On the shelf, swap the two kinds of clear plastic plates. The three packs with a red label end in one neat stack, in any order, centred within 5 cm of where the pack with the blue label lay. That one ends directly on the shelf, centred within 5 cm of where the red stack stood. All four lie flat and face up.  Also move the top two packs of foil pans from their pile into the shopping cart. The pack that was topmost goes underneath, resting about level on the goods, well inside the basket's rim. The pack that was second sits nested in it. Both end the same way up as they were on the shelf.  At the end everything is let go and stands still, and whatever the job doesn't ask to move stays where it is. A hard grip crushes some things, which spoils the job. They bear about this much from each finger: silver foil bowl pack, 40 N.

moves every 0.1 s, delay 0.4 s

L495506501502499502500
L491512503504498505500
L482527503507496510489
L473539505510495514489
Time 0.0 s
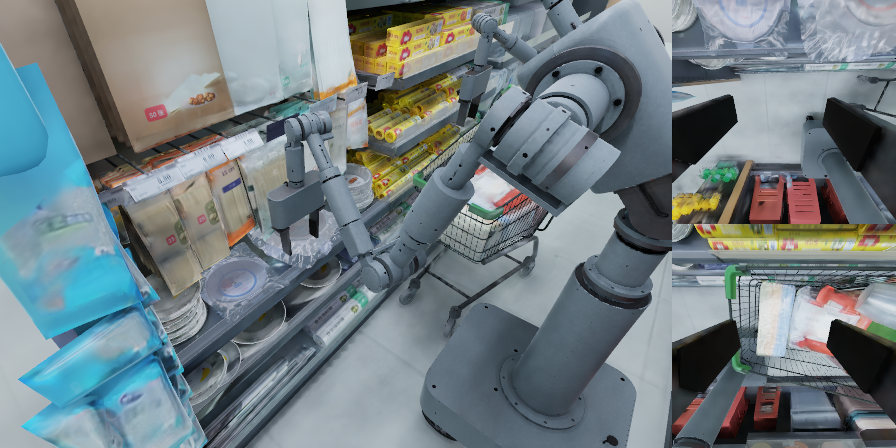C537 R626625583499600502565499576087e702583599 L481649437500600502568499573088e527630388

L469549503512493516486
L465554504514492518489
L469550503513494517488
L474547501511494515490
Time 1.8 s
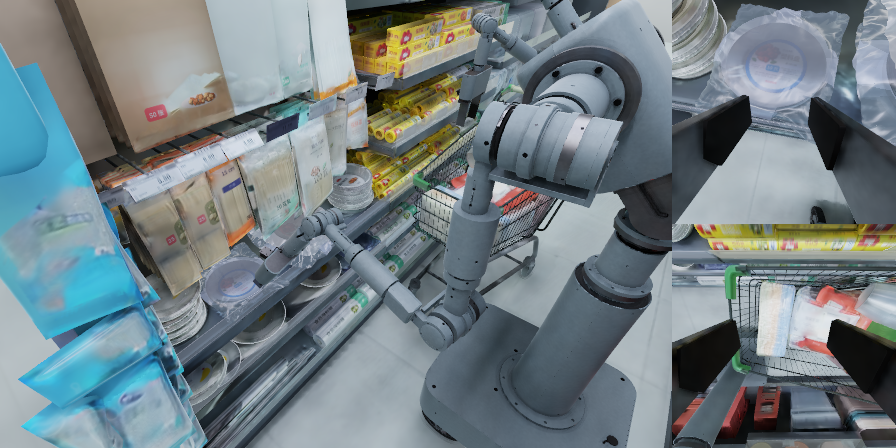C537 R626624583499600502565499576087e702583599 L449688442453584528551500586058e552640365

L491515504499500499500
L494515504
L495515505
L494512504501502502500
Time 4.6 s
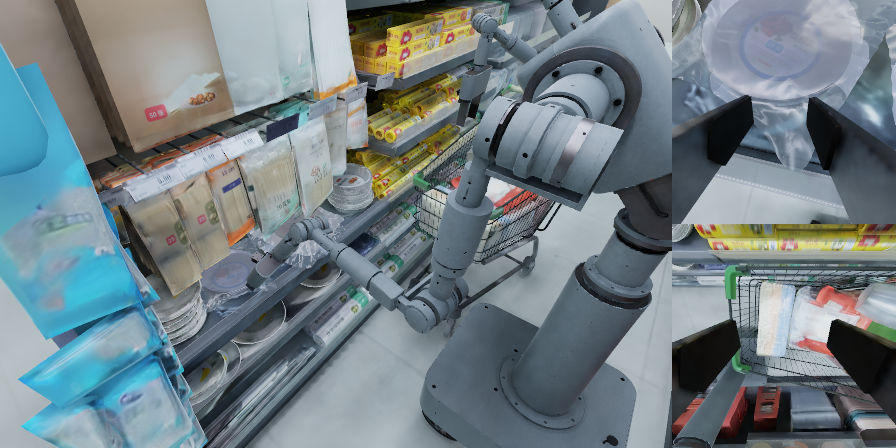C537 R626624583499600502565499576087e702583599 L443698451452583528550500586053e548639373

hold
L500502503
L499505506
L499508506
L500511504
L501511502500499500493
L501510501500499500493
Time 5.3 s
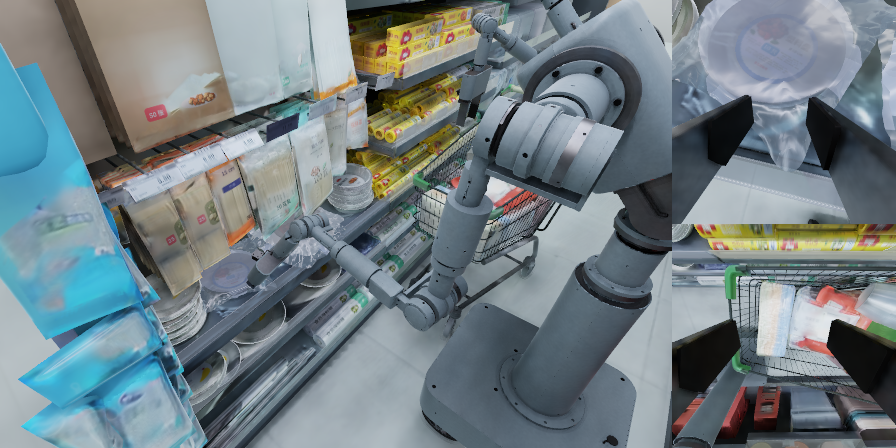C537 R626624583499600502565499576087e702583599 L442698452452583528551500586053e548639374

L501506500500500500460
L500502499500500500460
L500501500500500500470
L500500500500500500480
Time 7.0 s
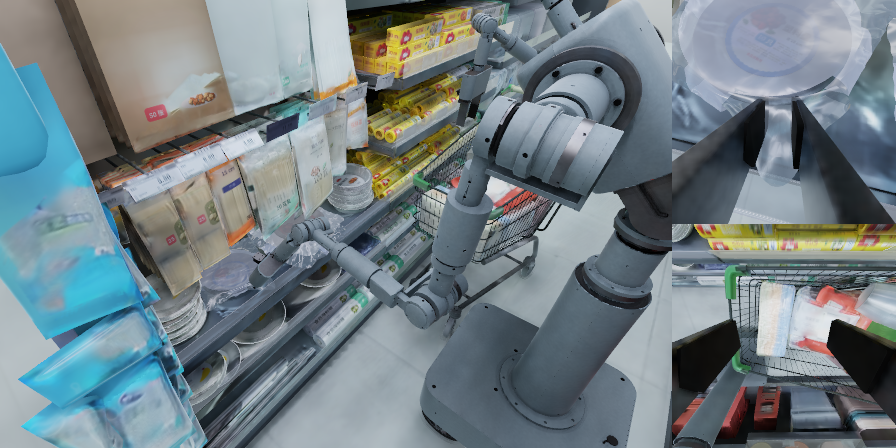C537 R626624583499600502565499576087e702583599 L443699452452583528549500587021e548639374

R490505491501497503500e498498501 L517443481495507493490
R480511481503494506500 L517439486494510492490
R470517471505492509500 L516436490493514491490
R462521462505489511500 L518438494492516491490
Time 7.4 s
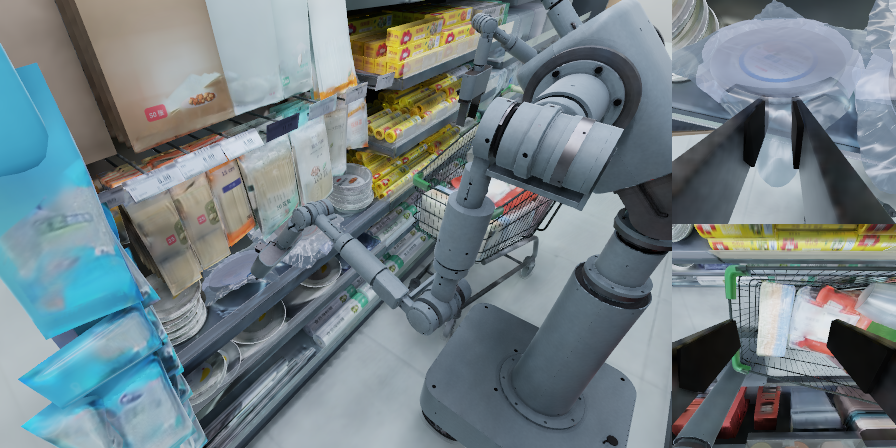C537 R625625582499600502565499576087e702584599 L451683444459588525553500585021e546639372

R457523458505488512500 L520440501492517492490
R456524456506488512500e478507495 L529453510493519494490
R457524455506487512500e478491503 L538465517494520496490
R460520457507487512500 L546479524496520497490
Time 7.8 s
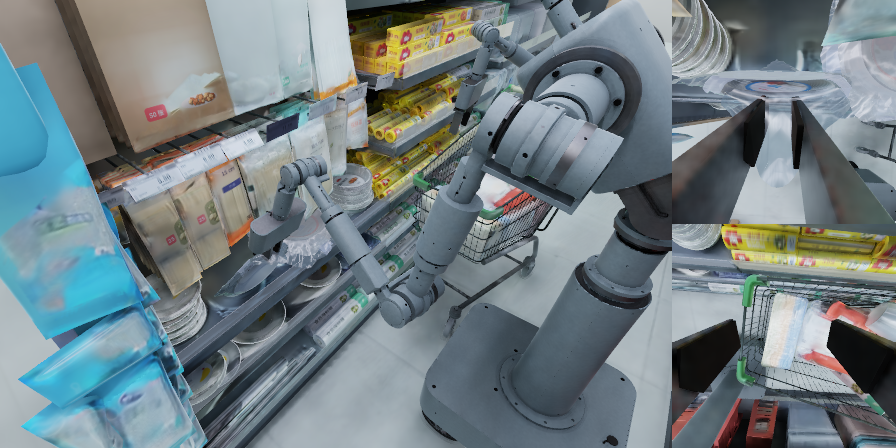C537 R612631571485598509556501583087e697587597 L460656439478595521569500573021e531633375

R460519454506488513500 L552488531497520498490
R462516452505488513500 L554495535497519499490
R463513449504488513500e475527479 L553498539498517499490e519502533
R464508446503489513500 L551501541499515499490e524502535
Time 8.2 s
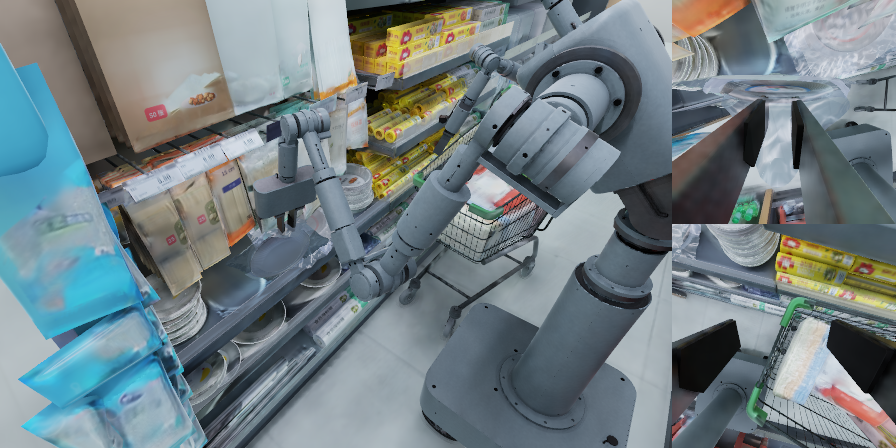C537 R593641552464593513539502592087e687592594 L475640445490598517587500549021e521627385

R467506443502489514500 L550502543500513499490
R469503441502489514493 L545504540499511500490
R470500441502489514493e478520476 L539504536499509500490
R470499440501489514494e479517476 L531503528499507500490
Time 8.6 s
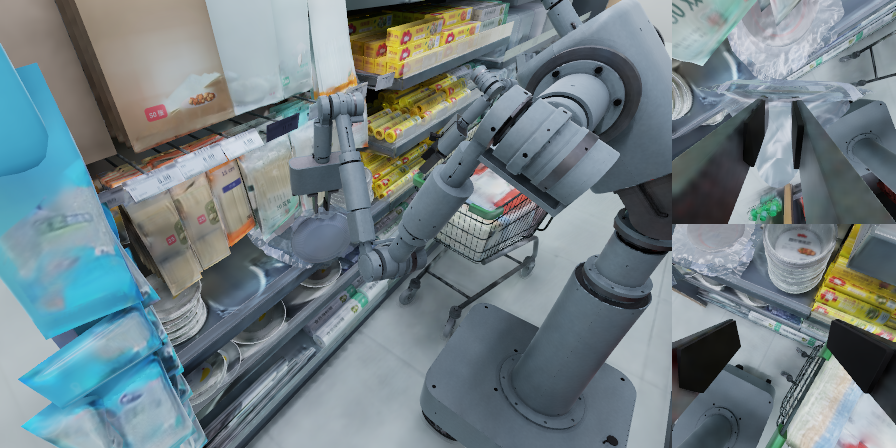C537 R576646532444582512523502597087e676599588 L498640461496599515597500525021e527627397

R470499441501490514500 L524503522500505500490
R471501448501491512495 L516502515500503500490
R472505455501492510500 L509501509500502500490
R472510472501495507495 L504500504
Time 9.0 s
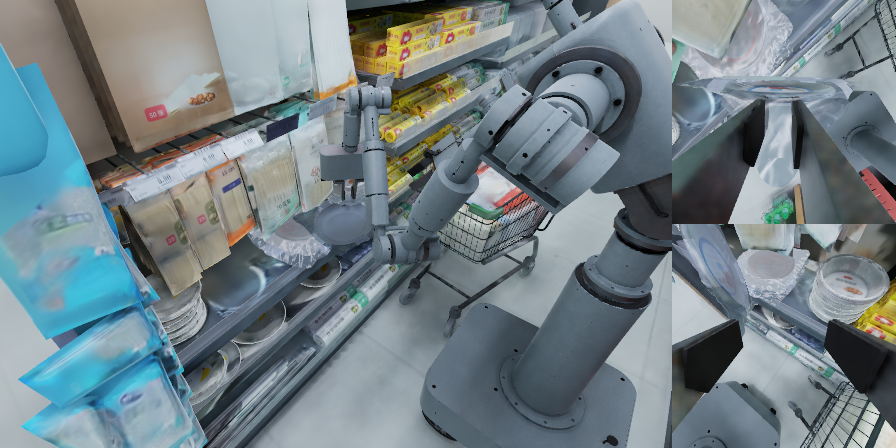C537 R562646506425567503505501600080e668609576 L515642476498599513599500511021e533626407

R474513484500498503500
R472516491500499501495
R470519496e483499490
R469520499500500500495
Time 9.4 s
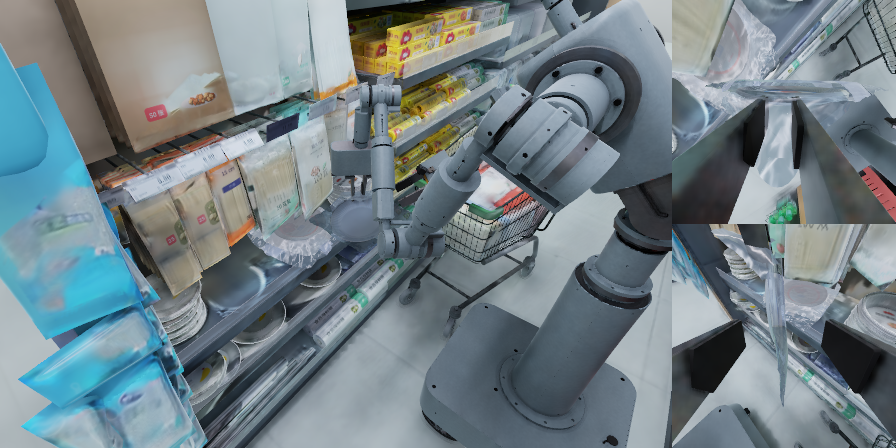C537 R549648487416554494493501600074e661615566 L520642481499599514600500507021e535626410

R468519498
R476515498
R484510499
R492505500500501500460
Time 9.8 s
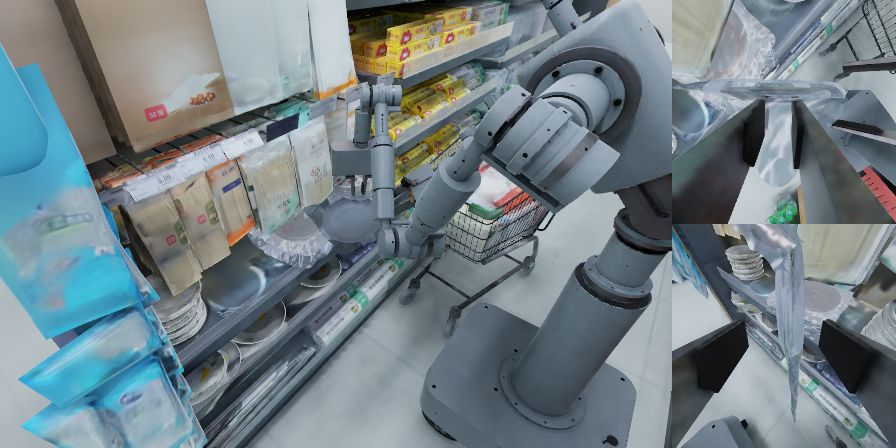C537 R537656485416553494492500600069e656617561 L520642481499599514600500507021e535626410

R498501500500500500460
R500500499500500500460
R500500501500500500467
R501500499500500500481
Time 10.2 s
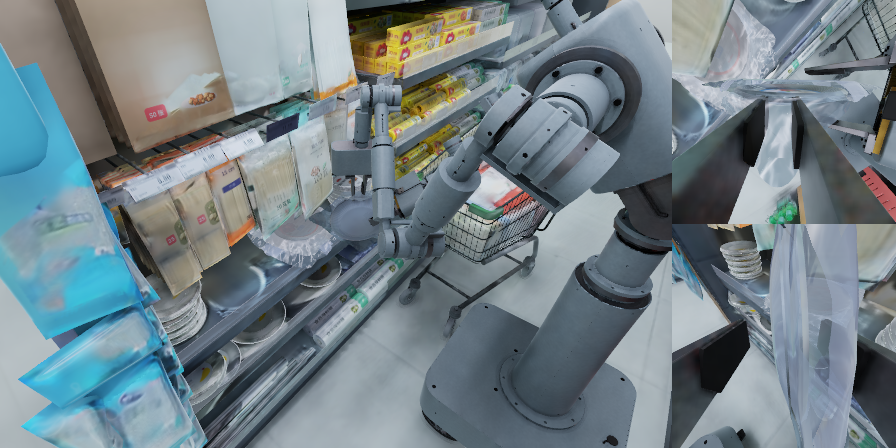C537 R529661485416554494493500600051e652617557 L520642481499599514600500507021e535626410

R500500501500501500489
R500500499499500500489
R500500500500500500489
hold
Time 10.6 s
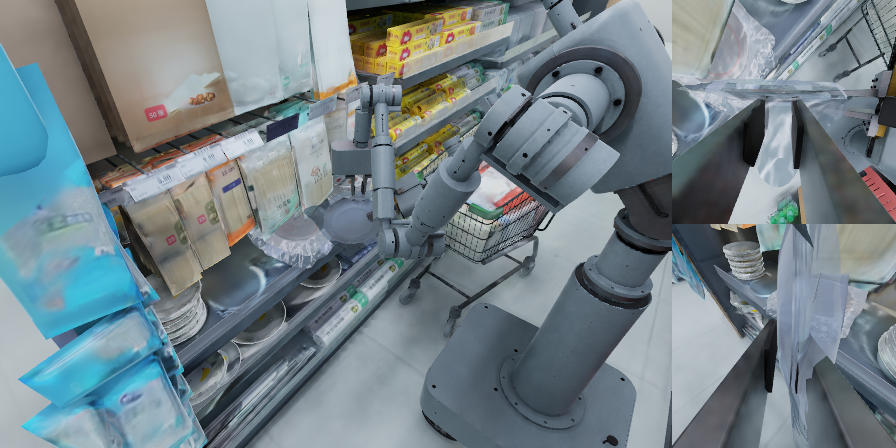C537 R529661483416553493492500600012e651617557 L520642481499599514600500506021e535626410

hold
hold
hold
L500500500500500500525
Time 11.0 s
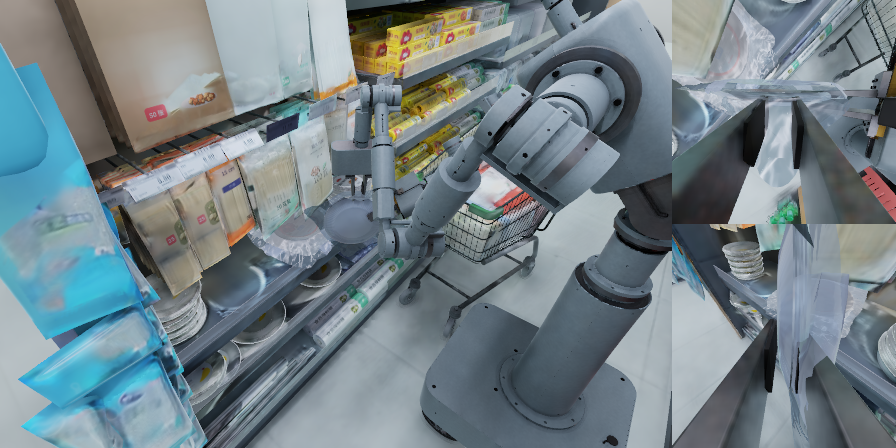C537 R529661483416553493492500600012e651617556 L520642481499599514600500507021e535626410

L500500500500500500525
L500500500500501500516
hold
hold
hold
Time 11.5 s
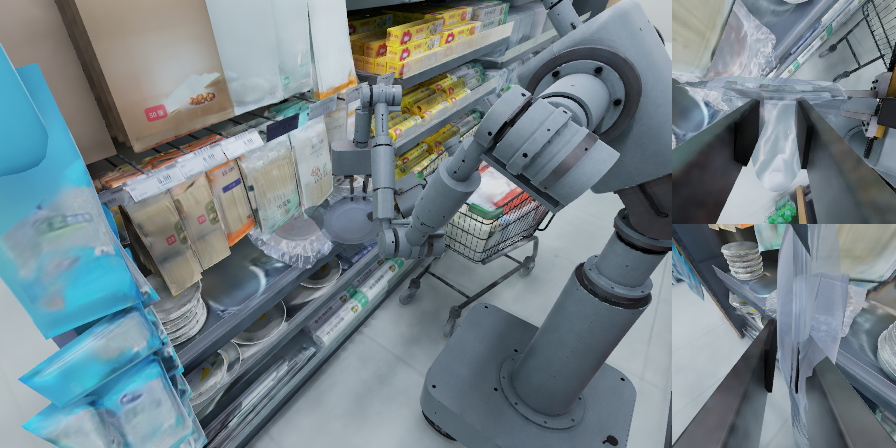C537 R529661484416554494493501600012e651617556 L520642481499599514600500508046e535626410

L498495498
L496490496
R506501505 L494491497501498500500
R512502509 L493494498503496501500
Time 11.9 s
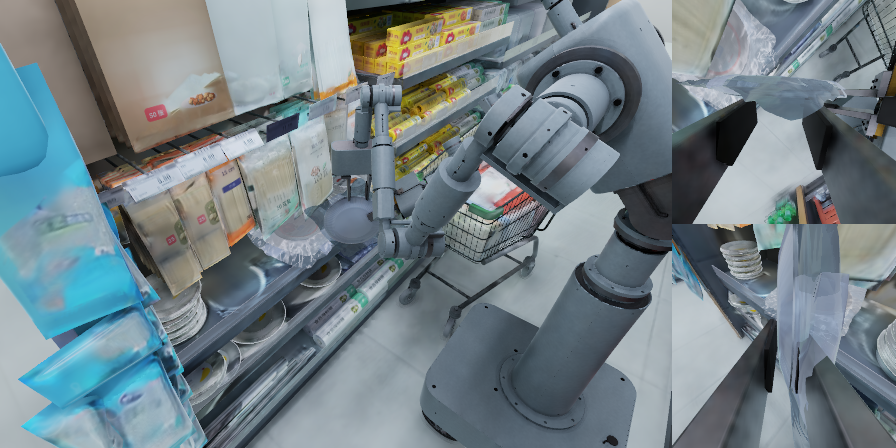C537 R529661484416554494493501600012e652617557 L520642481499599514600500508046e535625410

R525505520501499500490 L491507502507489502500
R537508530503498501490 L490519506511483504500
R544506538511493504490 L490526505511482504493
R548505545519489506490 L491527506511482504493
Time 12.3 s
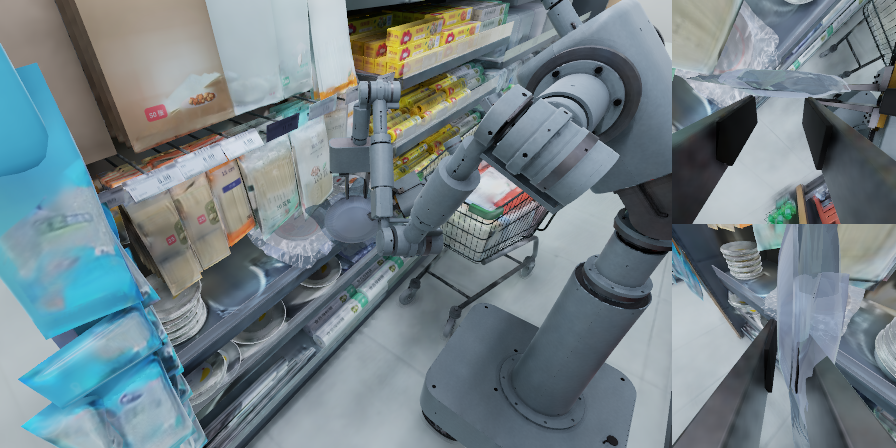C537 R531661486416553494493500600012e656616560 L518638480498599516600501510046e536626409

R548504550525485507490 L494528509512482505494
R546501551530482509490 L497528511512483505500
R545500553531482510490e557465536 L502531515512483506490e524514466
R545501555531483510490 L504533521513484508491e525512468
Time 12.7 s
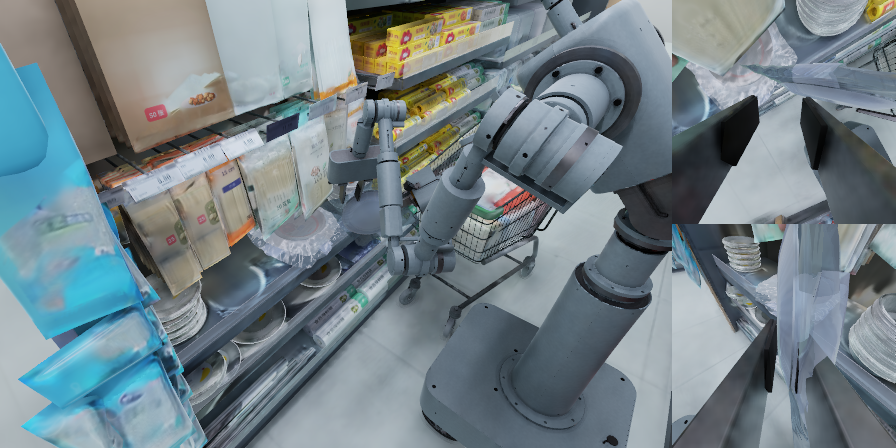C537 R549663501413549493483484597012e671611574 L512647484485594531593503538040e543633399

R542502551528485508490 L510538528514485512486
R537500546525486508490 L516540535515485514487
R526501532517491505490 L518536532512488512488e528503495
R517502520510495502490 L517532526510490510492e517500505
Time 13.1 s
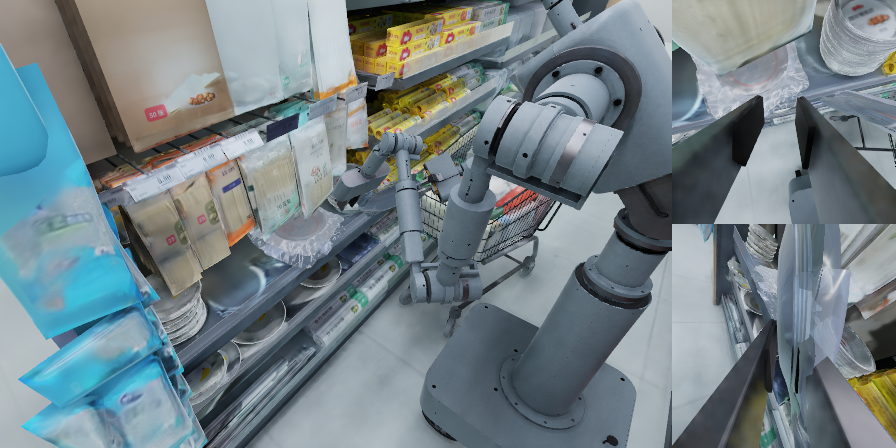C537 R568662522409539488465439571012e693598590 L511659492465583544579501562029e555639387

R507500508504497501490 L511520519507493507500
R502500502 L506512511503496504500
L503507505
L501502501e496500500
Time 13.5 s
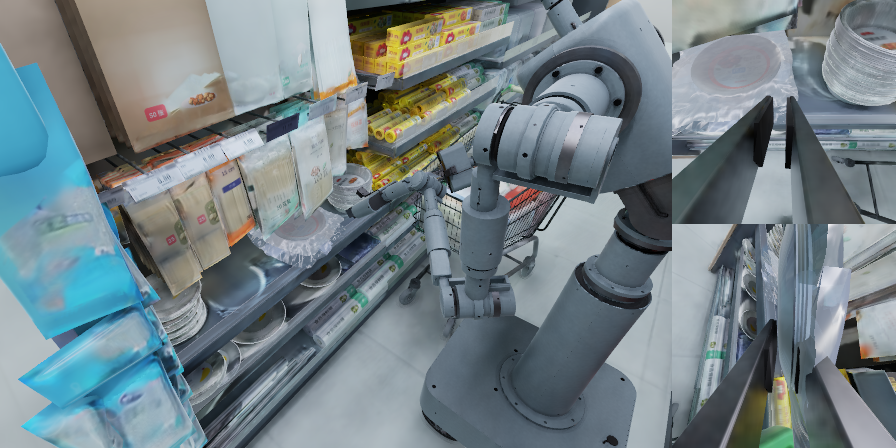C537 R579662535408535483461420545012e710589595 L516674506440563549564500577010e567642382

Le495500499
hold
hold
hold
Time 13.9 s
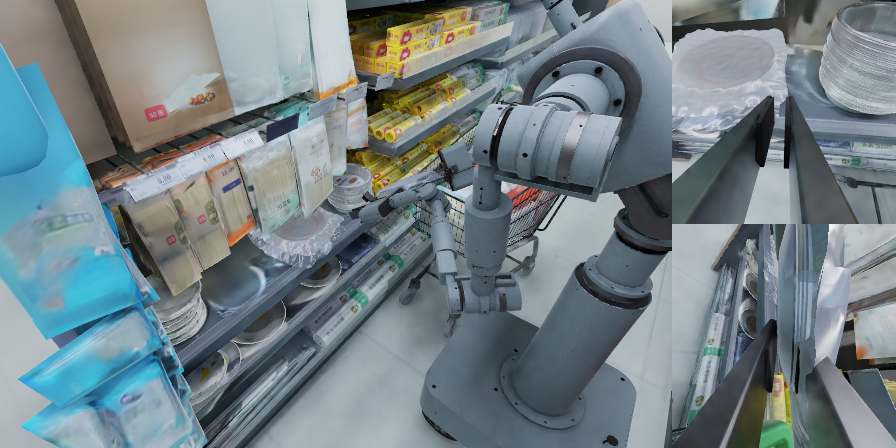C537 R580663536408535483461419544012e712588595 L519677509437561549561500579010e570642384

L496504503
L493508508
L485516516
L478523522
L477521521e472493520
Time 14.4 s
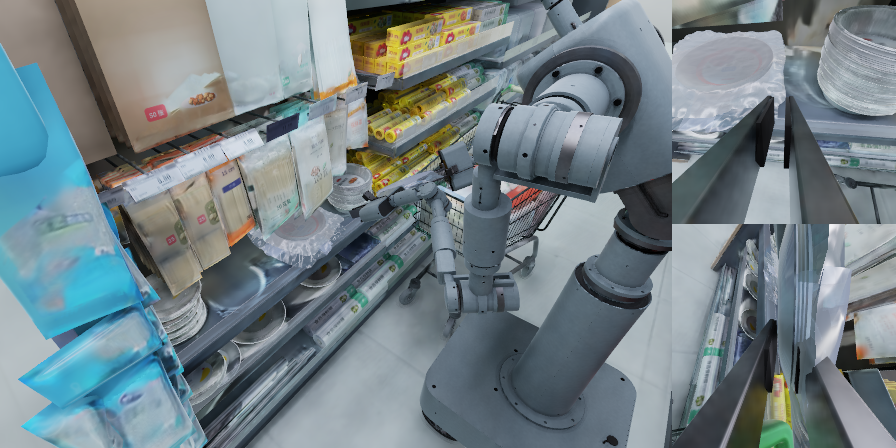C537 R580663536408535483461419544012e712588595 L519678510437560549561500579010e568641386

L479518520e471492519
L478516520
L479517517
L479517516
